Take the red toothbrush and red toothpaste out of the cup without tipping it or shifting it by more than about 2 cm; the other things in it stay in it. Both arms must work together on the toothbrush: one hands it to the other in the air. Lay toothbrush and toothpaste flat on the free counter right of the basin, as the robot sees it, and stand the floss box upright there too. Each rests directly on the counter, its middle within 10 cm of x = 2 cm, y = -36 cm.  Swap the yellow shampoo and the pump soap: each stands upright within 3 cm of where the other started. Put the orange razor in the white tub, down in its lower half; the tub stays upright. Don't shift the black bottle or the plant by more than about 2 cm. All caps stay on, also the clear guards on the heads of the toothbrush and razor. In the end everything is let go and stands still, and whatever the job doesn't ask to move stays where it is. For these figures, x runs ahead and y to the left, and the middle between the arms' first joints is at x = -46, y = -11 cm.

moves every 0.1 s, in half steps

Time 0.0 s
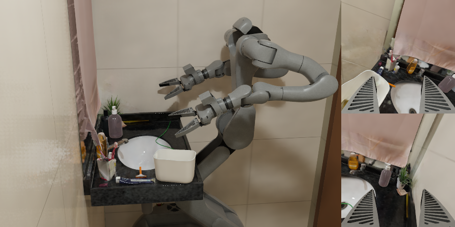C520 R483651763408537486473468591119e647613743 L501650636407535494481466592119e664606630

L486504499500496500460
L472506495498492500460
L449508491496488500460
L433510489496484500461
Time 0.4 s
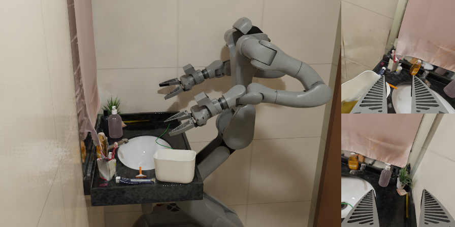C520 R483651763408537486473468591119e647613743 L495653635408537486473467590054e657617630

L431506491496484500469
L429502488496484502493e403602500
L425504486496482502500e394598511
L429504486496484502500
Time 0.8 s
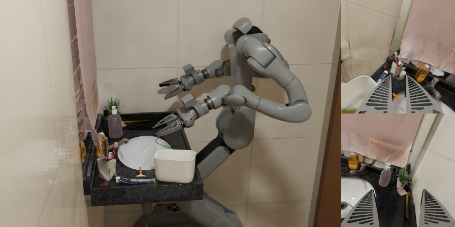C520 R483651763408537486473468591119e647613743 L482656633411537475462469587034e639637632

L429504486498484500500
L425506484498482500500
L431504487496484500500e407556565
L433508485498486500500e418544572
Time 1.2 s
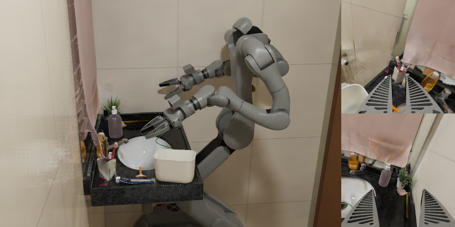C520 R483651763408537486473468591119e647613743 L469658629415538464452472583034e620649641

L429518488500486500500
L435516489500488500500
L447512484500492502500e445516542
L458512483e464510540
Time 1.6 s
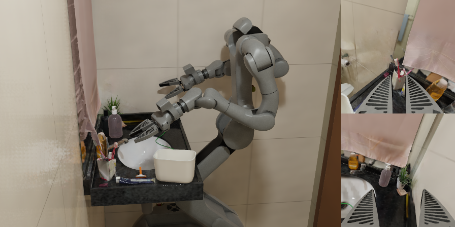C520 R483651763408537486473468591119e647613743 L458662627417537458447472580034e608654649

L467518488500496500500
L473514489
L477508490
L481506490
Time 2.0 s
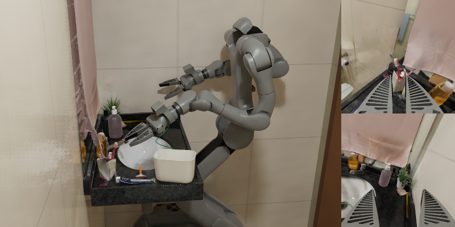C520 R483651763408537486473468591119e647613743 L453665625418538456445473579034e603654651

L485504492e487502513
L489504493e489502513
L490508495
L490508495
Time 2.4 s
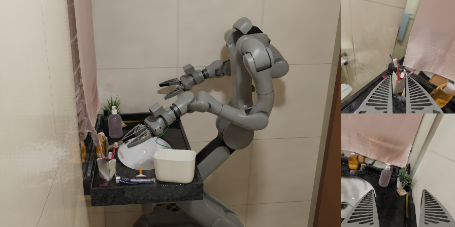C520 R483651763408537486473468591119e647613743 L451666624418537457445472579034e602655653

L491504493
L491502493
L492502495
L496500498
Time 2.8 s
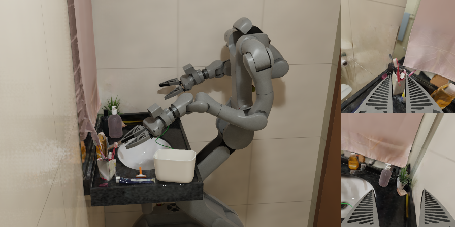C520 R483651763408537486473468591119e647613743 L450667623418537457445472579034e601655652

hold
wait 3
L489502491
L481508486500498500500
L468512481
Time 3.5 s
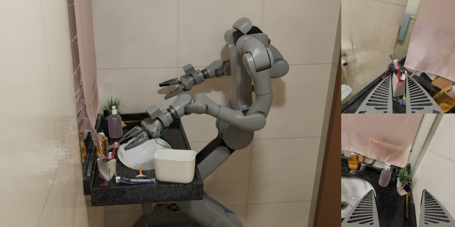C520 R483651763408537486473468591119e647613743 L447668621419537456445473579034e598655652

L456516477
L454516477
L456516479
L465514484
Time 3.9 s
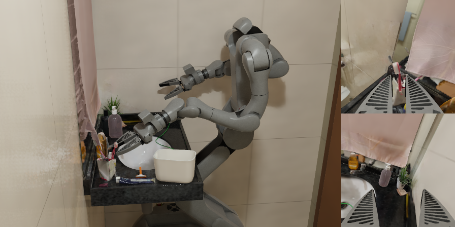C520 R483651763408537486473468591119e647613743 L439672616419537455444473579034e592655650

L471510489
L485504494502500500466
L494500499502500500466e495498487
L498500502502500500485e499500488
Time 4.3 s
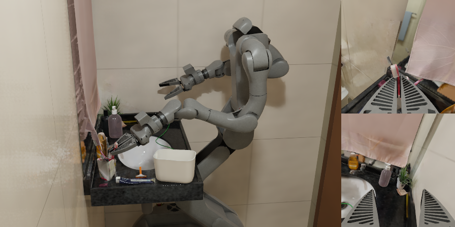C520 R483651763408537486473468591119e647613743 L437672615419538456444472578006e589655648

L500502502500500500494
L500502502500500500494
L500502504500500500494
L502486498
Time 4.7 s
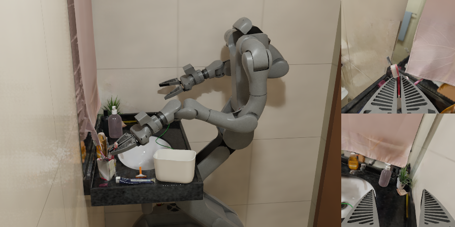C520 R483651763408537486473468591119e647613743 L437672615419538456444472578006e589655648

L507468493
L512446483
L514434479
L518430480
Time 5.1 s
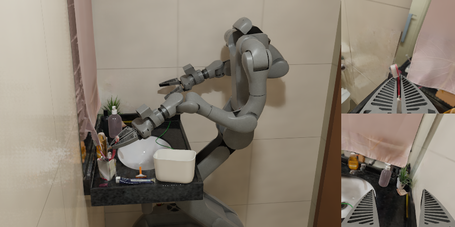C520 R483651763408537486473468591119e647613743 L439662612419538456444472578006e588655647

L520430482
L520430482
L520430480
L518440486
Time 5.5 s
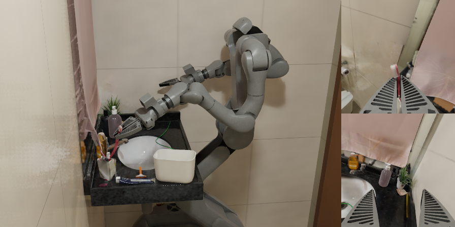C520 R483651763408537486473468591119e647613743 L443649608419538455444472578006e586655647

L513452489
L507474495e488500515
L500490498e495500514
hold
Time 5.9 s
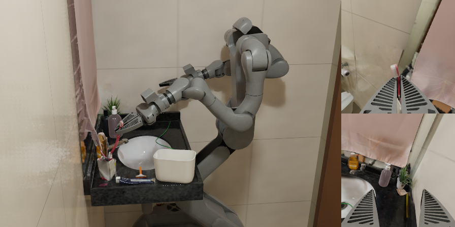C520 R483651763408537486473468591119e648613744 L444645607419538456445472578006e584655649

hold
hold
hold
R497502488504498502460 L509500507504504500494
R494504477508494505460 L516500516508508501494
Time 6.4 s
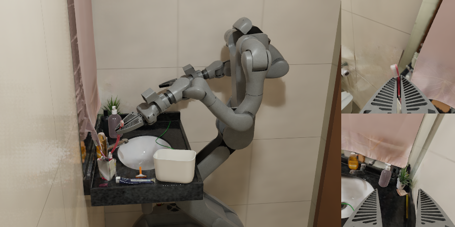C520 R482652762408536485473466590087e648613745 L445645607418538458446470579006e584655650

R495504475508494505460e518504556 L516500520506508501494
R495504475507494507470e519506566 L516502522506508499494
R495510467508490505478 L518504524510510499494
R496508463508490505500 L519502526510512501494
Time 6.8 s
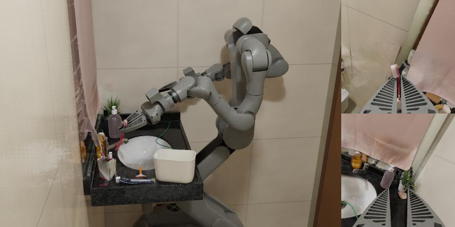C520 R481653757407534483470461587043e650614753 L449645611415540465451466580006e587655651

R491502467509492507500 L519502528510512501494e521502492
R493502471509494507500e502508534 L518502524508510499494e519500488
R493502471509494507500e500510534 L518502518508508499494
R493506469509492507500 L516502524508510501494
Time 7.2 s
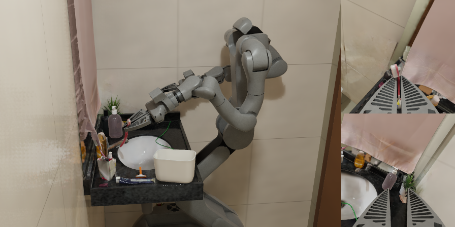C520 R480653751407531481468454583043e651615758 L452645616413542474456461581006e590655650

R491504469509492507500 L513502530510512501494
R491502467509492507500 L515504532510512499494e516500486
R491500471507492507500 L511500529510510501494e517500476
R491502471507492509500 L510506519508508499494
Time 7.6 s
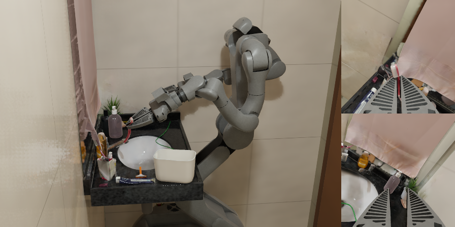C520 R478654746406528478466447578043e649618761 L454645621411543483463455581006e592655649

R491502469509492509500 L509508525510510499494
R491504467509492507500 L505506531510512499494e514498477
R491502469509492507500 L505504533510512501494e520498462
R493500471507492507500 L508508517508508499494
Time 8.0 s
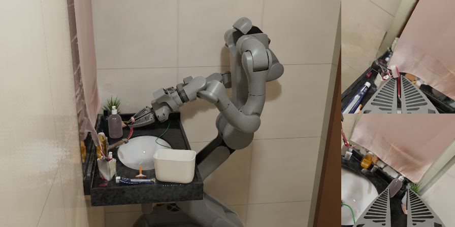C520 R477655740406525475465441573043e648620763 L455646627410543494469449580006e594655645

R493500471507492507500 L506508523508508499494
R491502469509494507500 L501508528508510499494e520494462
R491502467509494509500 L499506532510510501494e528492447
R491502469509492509500 L501512524508510499494
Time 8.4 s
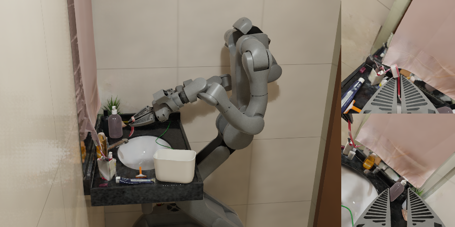C520 R476656734406522473465435567043e646623764 L455647633410543502475444579006e597654640

R493502471507492507500 L503510526508510499494
R493502469507492507500 L501508524508510499494e519488456
R493502469509492507500 L499506530510510499494e524484444
R491502467509492507500 L499512526510510499494
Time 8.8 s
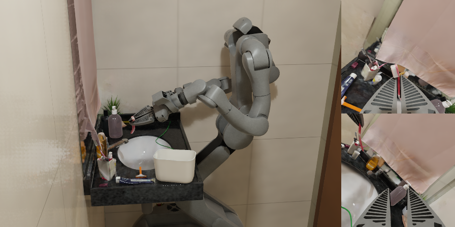C520 R474657728407520469465430562043e644626766 L455648638410543512480438576006e600652632

R491502467509492509500 L501510530510510499494
R493500471507494509500 L501508526508508499494e517484458
R493502471507492507500 L499508526508510499494e520478448
R491502469509492507500 L501512526508510499494
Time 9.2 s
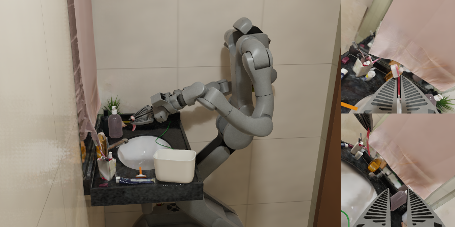C520 R473657722407517466466424556043e641629767 L455649643411542520486434574006e602649626

R491502467509492507500e484516498 L501510528510510499494
R493502467509492507500 L500508534510512499494e507486473
R493502471507494507500 L501508528508510499494e508484467
R493502469507492507500 L501508526508510499494
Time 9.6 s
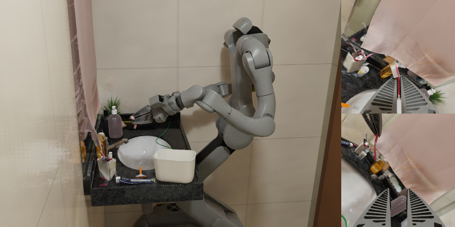C520 R472658717408516463466420549043e638632767 L454650649413540529491429570006e603647622

R493502469509492507500 L501508530510510499494
R493502467509492507500 L499508532510510499494
R491502467507492509500 L498506534510512501494
R493500471507492509500 L501504530510510501494e500490482
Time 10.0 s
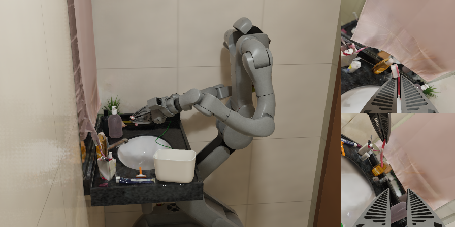C520 R470659711410514459468415543043e635635768 L454651655415537538496424565006e602647620

R493502469509492507500 L501506528510510499494e498488478
R493502467509492507500 L501508530510510499494
R493504467509492507500 L499508530510510499494
R493504467509492507500 L499506532510512499494
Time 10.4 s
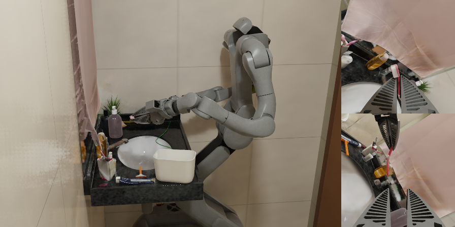C520 R469660705411513456470411535043e631638769 L454652660418535546500420560006e601646618

R493500471507494507500 L499504530508510499494
R494498479505494507500 L501504530508510501494
R498500484504496504500 L501504532510512501494e494488479
R497500486504496502500 L499508530510510499494e491486475
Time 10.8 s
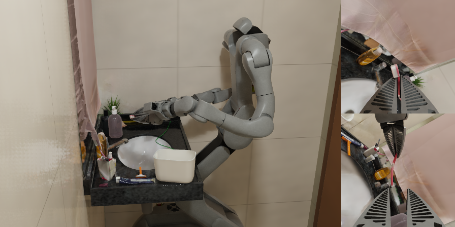C520 R468660701412511454472409531043e629640769 L453653667422531554505416555006e599645616

R497500486504496502500 L497506524508508499494
R497502488 L499504524508508499494
R501502490 L500502516506506501494
R501500494 L500502516506506501494
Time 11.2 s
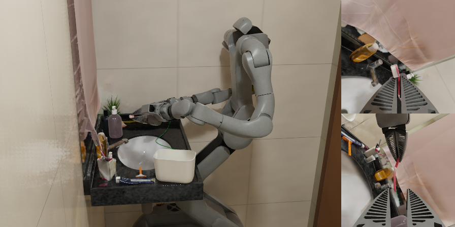C520 R468660700413511453472409530043e628640769 L453653670424528559507414550006e597644614

R501500494 L500504518504506498494e492490483
R503500494 L500506520504506498494e490488481
R502500496 L499502514506506501494
L499502512506506501494
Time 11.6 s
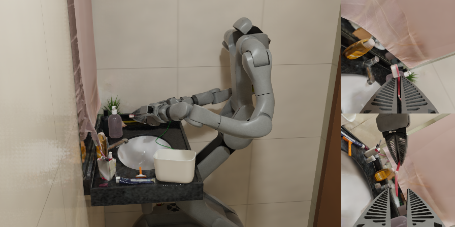C520 R468660699413511453472409530043e628641769 L453654674427526563509412546006e596642612

L499506512
L499506512502504498494
L501504512504504498494e493492487
L501500512504504500494e494490485
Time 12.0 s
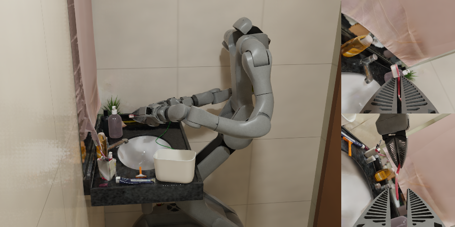C520 R468660699413511452472409530043e628641769 L453654676429524566511411544006e594642611

L499502510504504500494
L499504508
L499504506502502500494
L501504510502504500494
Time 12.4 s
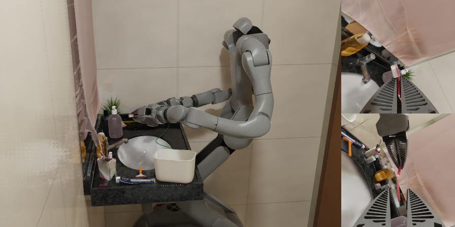C520 R468660699413511452472409530043e628641769 L453654678430522568512410542006e593641610

L501506512504504498494
L501504512
L501504512502504500494e493492489
L501502512504506500494e489490487
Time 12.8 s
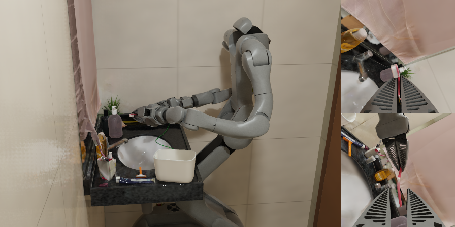C520 R468660699413511452472409530043e628641769 L453655681432521571513409539006e592641610

L496504502
L498504500
hold
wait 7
R491500493
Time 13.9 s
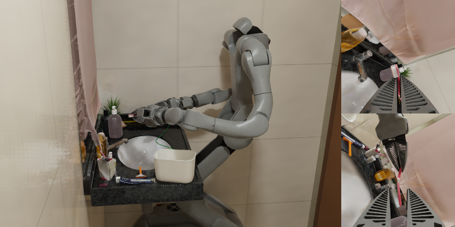C520 R468661699413511452472409529043e627641769 L452655681433520571513409539006e591640609

R479502488502500502500
R471500487
R469500489
R467500490
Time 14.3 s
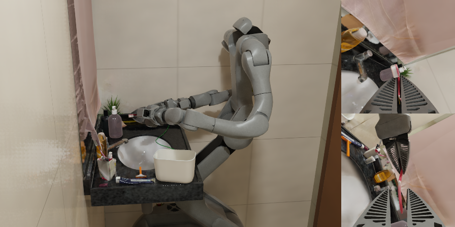C520 R464661695413511452473408528043e623643767 L452655681433520571513409539006e591640609

R472500495
R475500493
R473502491502502500500
R469500491
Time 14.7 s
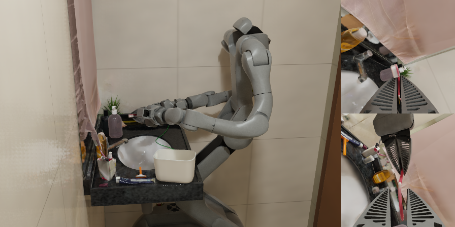C520 R460662693413511452473408528043e619646765 L452655681433520571513409539006e591640609

R475498493
R478498496
R480502496 Le501494492
R486500499502500500460 Le501494492
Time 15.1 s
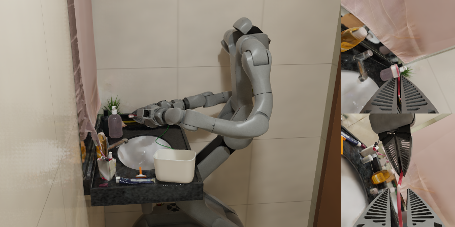C520 R456662691413511452473408527033e616647763 L453656681433521571513409539006e591640608

R492500501502500500460 L498496498
R494498503500502500476 L500496502
R495498506500502500495
R495500506500502500495
R495500506500502500495
R496500504 L500498500500500500528
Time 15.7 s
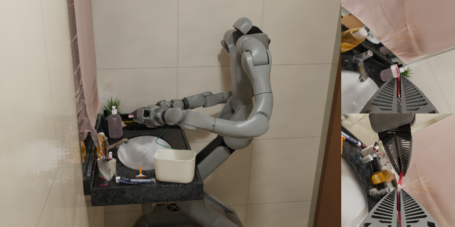C520 R456662691413511452474407527005e616647763 L452655681433521571513409539009e591639608

R498500504 L500498500500500500528
L500500500500500500521
hold
hold
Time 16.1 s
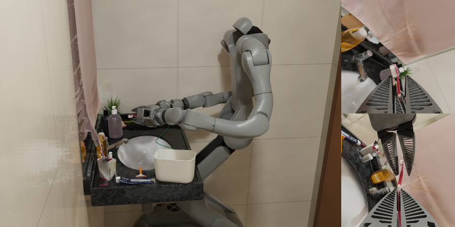C520 R455662691413511453474407527005e616647763 L453655681433520571513409539032e591639608

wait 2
L507496493
L514494485
L516492482
L513496491
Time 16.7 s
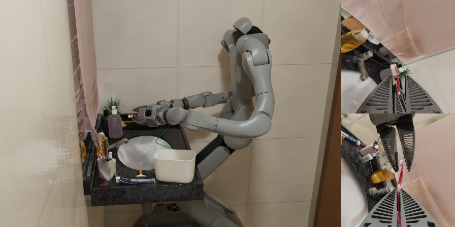C520 R455662691413511453474407527005e616647763 L454654678432520571513409539032e593638607

L511498491
L513496487
L513494487
L513494491
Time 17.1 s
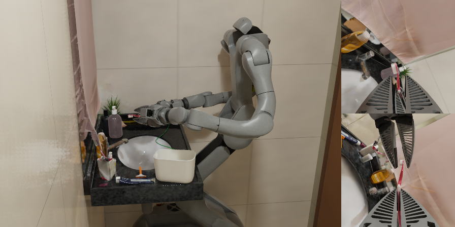C520 R456662691413511453474407527005e616647763 L456653676432521571513409539032e595637606

L513494491
L511494491e512486485
L511496491e510486485
L507496491
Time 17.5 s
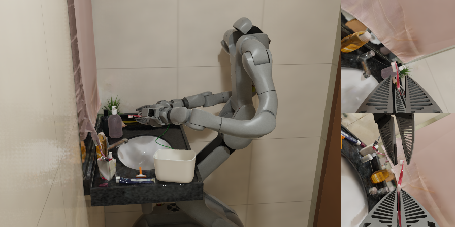C520 R456662691413511453474407527005e616647763 L458652674433521571513409539032e597636604

L507494493
L507494493
L509496493
L509496493
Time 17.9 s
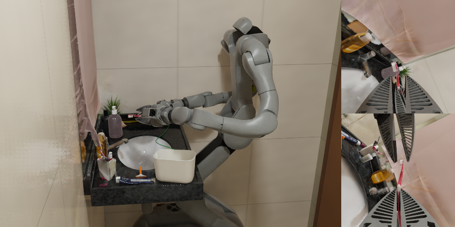C520 R456662691413511453474407527005e616647763 L459652673432521571513409539032e598635603

L509494495
L509494495
L509494493
L509496493e507488489
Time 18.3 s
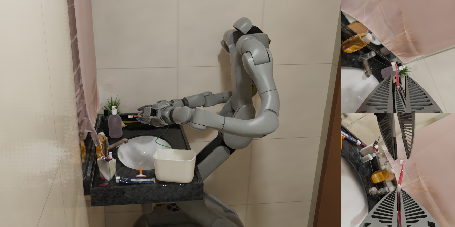C520 R456662691413511453474407527005e616647763 L461651672433521571513409539032e600634603

L509496493e507486489
L505498494
hold
L500496498
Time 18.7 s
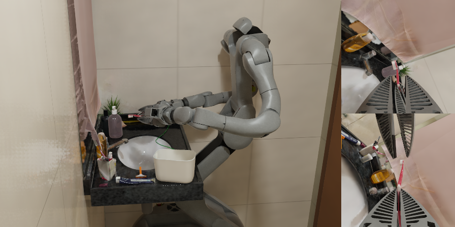C520 R456662691413511453474407527005e616647763 L462651671433521571513409539032e600633601

L498494498
L500496500
hold
hold
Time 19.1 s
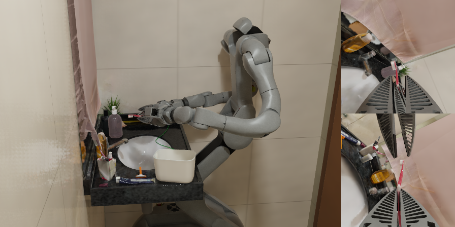C520 R456662691413511453474407527005e616647763 L462650671433521571513409539032e601632601

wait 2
R501504512496502498495 L499504488492500503500
R501506524493506493495 L497506476485500506500
R501504524493508493495 L500506480487502507500
R501506526493508493495 L502508484487504505500
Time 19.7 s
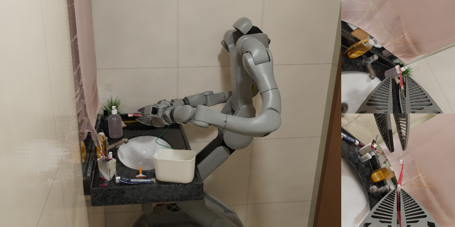C520 R456662694412512455472410532005e618646762 L461651667432523569517413545032e601631600

R501510532491508491495 L502510480485502506500
R500510536491510489495 L499508474483502508500
R500510534491510489495 L501508476485502506500e504478482
R501510532493510491495 L502508478485502506500e504476482
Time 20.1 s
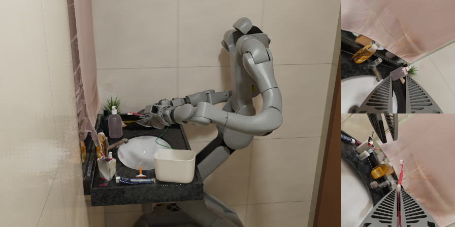C520 R456663700410515459468414539005e621644760 L461651663431527568522419554032e601628597

R500510534493510491495 L501510476485502506500
R502510534491510491495 L501510476485502506500
R502510536491510491495 L499508472483502506500
R502512536491510491495 L499508474483502508500
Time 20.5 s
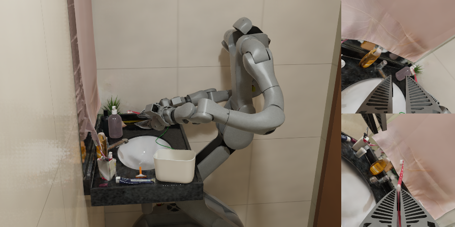C520 R457665707408518464466418546005e624642758 L461653658431530565526426562032e603625595

R503510532493508491495 L499508476485502506500
R503510532493508491495 L500508478487502507500
R500510534491510489495 L499508474485502506500
R502510534491510489495 L499508474483502506500
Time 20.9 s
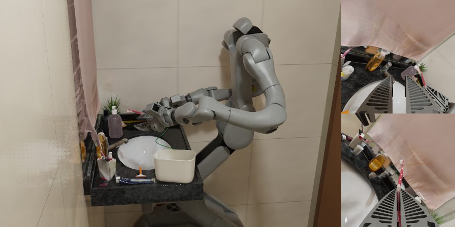C520 R457666712408522468464423553005e626641756 L460654653430533563531434569032e604622594

R502510536491510491495 L499508474483500508500
R503510532491510491495 L500508478485500506500
R503510530491510491495 L502510478487502507500
R503510532491510491495 L499508474485502508500
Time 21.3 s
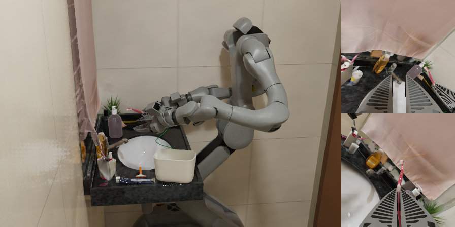C520 R457668718407525472463429560005e628639753 L460655648428536560535444575032e605620592

R502512536491510489495 L499508474485502506500
R502510536491510489495 L501508476483502506500
R503508532493508491495 L501508476485502506500
R503510530493508491495e504498504 L500508478485502506500
